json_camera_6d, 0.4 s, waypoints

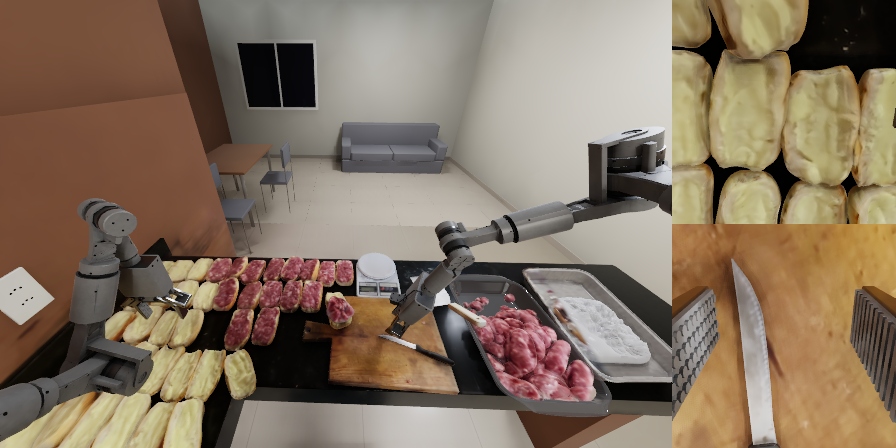R 169 287 671, -23 68 70, 46 -55 69, 53. L -446 242 604, -3 82 57, 100 1 3, 81. Base. Camera 695, 0 -83 -55
{"right": {"position": [0.169, 0.287, 0.671], "rotation": [-0.857, -0.480, 0.188, 0.462, -0.554, 0.692], "gripper": 0.053}, "left": {"position": [-0.446, 0.242, 0.604], "rotation": [-0.022, -0.575, 0.818, 0.999, 0.009, 0.034], "gripper": 0.081}, "base": [0.000, 0.000, 0.000]}

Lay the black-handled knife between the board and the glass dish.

{"right": {"position": [0.261, 0.332, 0.626], "rotation": [-0.864, -0.438, 0.249, 0.461, -0.487, 0.742], "gripper": 0.057}, "left": {"position": [-0.446, 0.242, 0.604], "rotation": [-0.022, -0.575, 0.818, 0.999, 0.009, 0.033], "gripper": 0.081}, "base": [0.000, 0.000, 0.000]}
